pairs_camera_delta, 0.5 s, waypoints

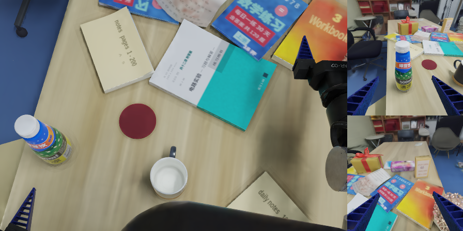R 304 -143 728, 1 -84 55, 100 3 2, 103. L -304 122 687, 34 -79 51, 94 33 -11, 103. Camera 883, 0 -31 -95

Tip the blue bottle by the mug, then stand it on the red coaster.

L: position x=+7 y=+5 z=+90 rotation rx=-2.2 ry=-0.7 rz=+0.6
